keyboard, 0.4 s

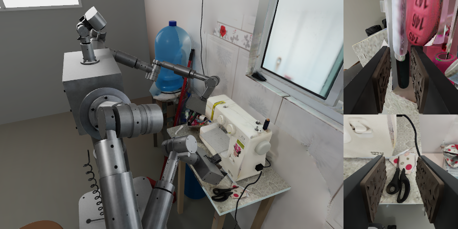R 192 644 547, 68 68 28, 38 0 -93, 28. L 115 767 1061, -44 90 -3, 90 44 -1, 18. Camera 821, 0 56 83, 100 0 0

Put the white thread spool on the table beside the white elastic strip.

R> x1 L> a2 f3 x1
